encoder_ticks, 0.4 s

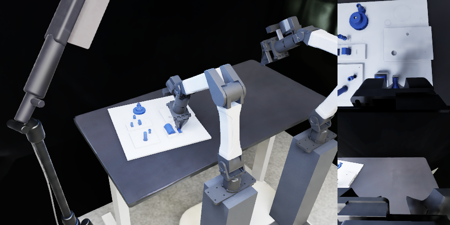R joints 0 72 73 -41 -1 -1, 339 -251 235, 77 0 -64, 1 -100 0, 74. L joints -1 102 66 -30 3 9, 364 238 31, 39 -7 -92, -19 -98 -1, 11. Camera -520 848 886, 69 -43 -58, -53 -85 0
2045,2864,2874,1583,2042,2040,74,2034,3210,2796,1702,2086,2152,11

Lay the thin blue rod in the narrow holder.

2045,2864,2874,1583,2042,2040,74,2034,3203,2797,1694,2090,2151,23
